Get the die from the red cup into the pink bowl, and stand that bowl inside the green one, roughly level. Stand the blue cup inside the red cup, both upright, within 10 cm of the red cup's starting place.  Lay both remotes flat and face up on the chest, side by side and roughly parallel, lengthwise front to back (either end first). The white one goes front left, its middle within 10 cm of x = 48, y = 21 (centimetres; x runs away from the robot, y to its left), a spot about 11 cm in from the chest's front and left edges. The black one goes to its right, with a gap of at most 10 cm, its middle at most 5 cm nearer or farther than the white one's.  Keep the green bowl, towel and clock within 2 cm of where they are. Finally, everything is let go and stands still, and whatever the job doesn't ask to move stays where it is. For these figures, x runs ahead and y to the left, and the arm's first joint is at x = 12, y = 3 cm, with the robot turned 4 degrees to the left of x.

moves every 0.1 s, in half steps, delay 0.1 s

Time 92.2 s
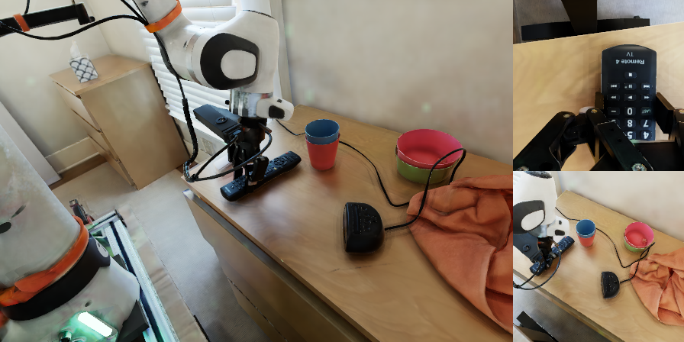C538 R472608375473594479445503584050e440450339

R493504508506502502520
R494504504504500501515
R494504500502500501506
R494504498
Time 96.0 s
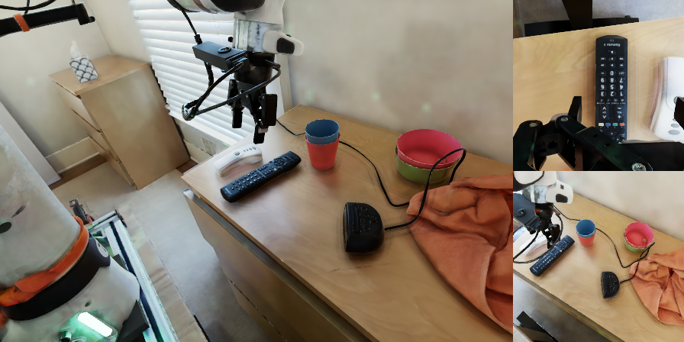C538 R479580381472594482446500584088e430444326

hold
hold
hold
hold
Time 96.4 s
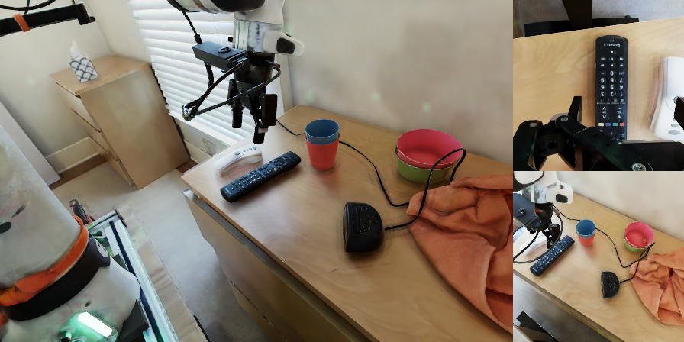C538 R479580381472594482446500584088e430444326

done
